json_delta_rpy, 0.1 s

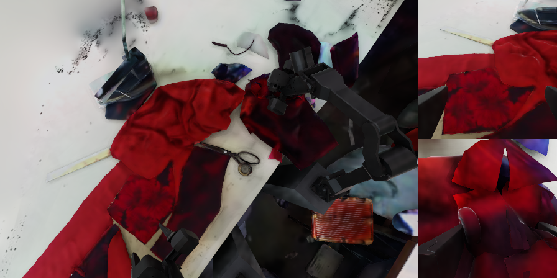R 385 -374 67, 42 5 -91, 34 -93 11, 61. L 349 231 293, 79 0 -62, -1 -100 -1, 86. Camera 354 12 836, 10 -11 -99, -74 -67 0

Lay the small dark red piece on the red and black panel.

{"right": {"position": {"x": -0.3, "y": 0.2, "z": 1.7}, "rotation": {"roll": 0.1, "pitch": 0.2, "yaw": 0.1}, "grip": 0.32}}
